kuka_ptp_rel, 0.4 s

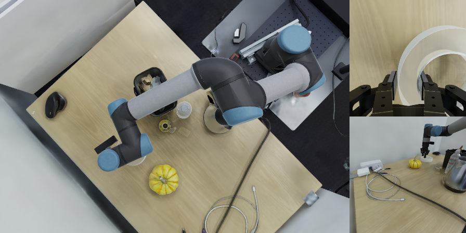R joints -201 -35 54 -109 -90 79, 812 -170 57, 0 0 -100, -98 17 0, 28. Camera 598 -60 1476, -5 -5 -100, -70 71 0

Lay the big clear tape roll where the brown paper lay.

PTP_REL {A1 0.03, A2 0.21, A3 0.35, A4 -0.55, A5 0.00, A6 0.03}
GRIP(0.0)
